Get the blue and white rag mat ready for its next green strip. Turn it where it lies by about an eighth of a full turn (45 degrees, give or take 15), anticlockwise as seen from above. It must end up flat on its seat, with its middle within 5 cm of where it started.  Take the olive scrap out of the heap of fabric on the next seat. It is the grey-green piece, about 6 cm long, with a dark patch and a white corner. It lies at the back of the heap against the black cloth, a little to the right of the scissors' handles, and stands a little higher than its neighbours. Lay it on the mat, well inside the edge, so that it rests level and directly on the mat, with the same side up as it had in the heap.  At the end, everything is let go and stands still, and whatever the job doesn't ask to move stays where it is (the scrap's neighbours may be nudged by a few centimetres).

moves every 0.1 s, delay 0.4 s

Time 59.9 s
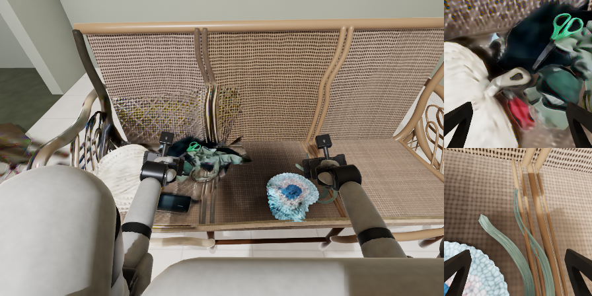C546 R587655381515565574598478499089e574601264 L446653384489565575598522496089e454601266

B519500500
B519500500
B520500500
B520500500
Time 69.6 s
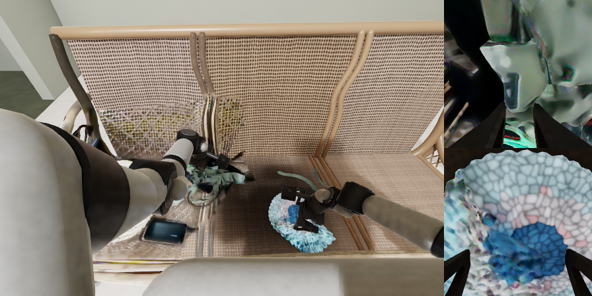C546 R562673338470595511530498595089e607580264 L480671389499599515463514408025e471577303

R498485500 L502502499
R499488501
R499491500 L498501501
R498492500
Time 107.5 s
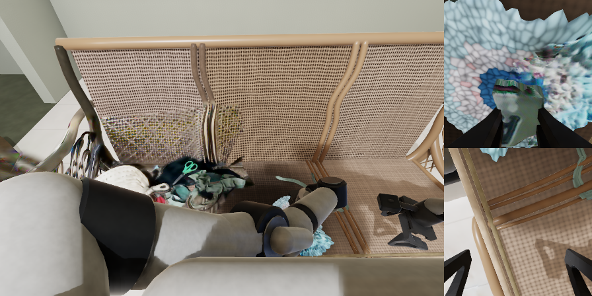C546 R620654321471595509529500596089e624542256 L565673339501600500517500401028e514580287

L499504498
L499503498
L499503498
L498503498
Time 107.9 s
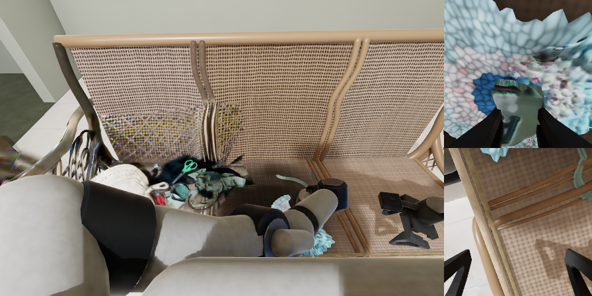C545 R619656319471595508528500596089e623544254 L563677336500600500517500402028e513584283

L499503498
L500502499
L499502499
hold
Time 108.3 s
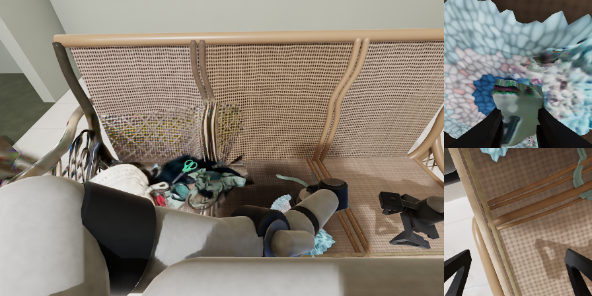C545 R619656319471595508528500596089e623543254 L563677336501600500517500402028e514584283

L500502499
hold
L500501500500500500534
L500500500500500500534
L500500499500500500522
hold
L500495500
L500489500
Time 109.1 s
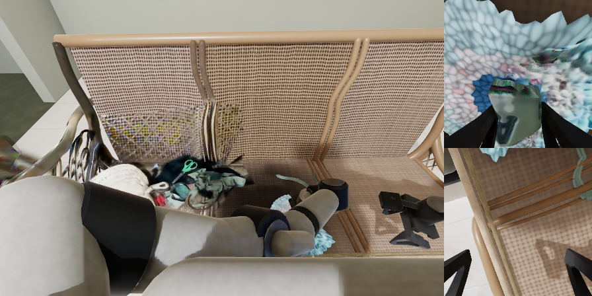C545 R619656319471595508528500596089e623543254 L563677335500600500517500401049e514584282

L497472501
L494458501
L488449504
L483447505e464494524
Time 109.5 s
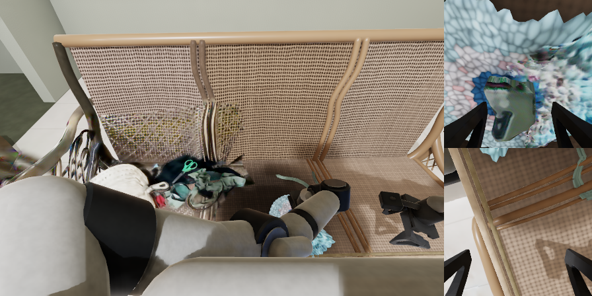C545 R619656319471595508528500596089e623543254 L563675335500600500517500401061e512586281

L486469506e476491521
L491491508
L495503504
L497503501
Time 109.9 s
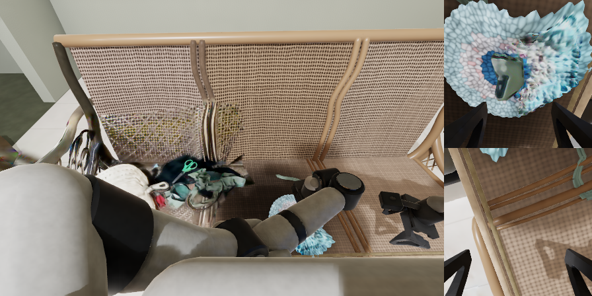C545 R619656319471595508528500596089e623543254 L562657333502600498518498402061e504591280

L498501501
L499501501
L499502501
hold
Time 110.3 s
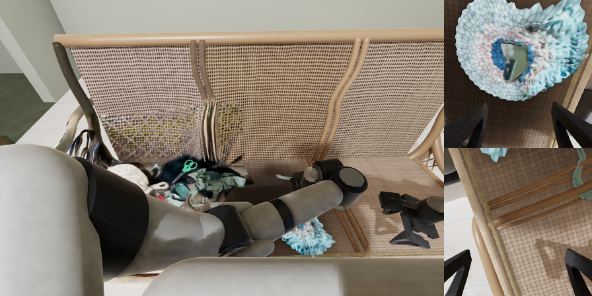C545 R619656319471595508528500596089e623543254 L560652335501600500517499402061e499588285

hold
hold
hold
hold
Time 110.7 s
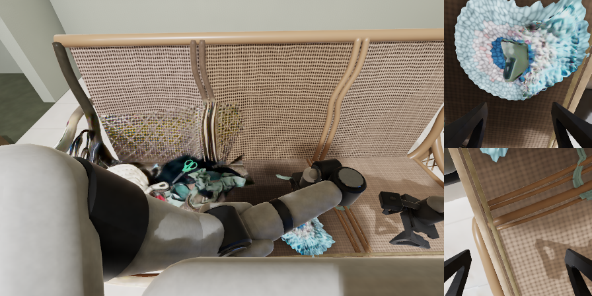C545 R619656319471595508528500596089e623543254 L560652335501600500517499402061e499589285

hold
hold
hold
hold
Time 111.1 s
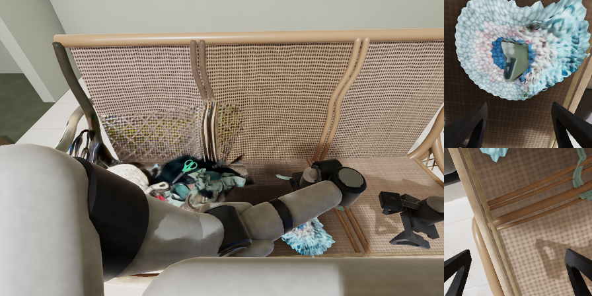C545 R619656319471595508528500596089e623543254 L560652335501600500517500401061e499589285

hold
hold
hold
hold
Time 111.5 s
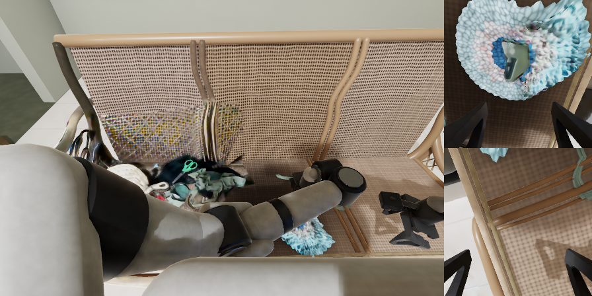C545 R619656319471595508528500596089e623543254 L560652335501600500517500401061e499589285

done
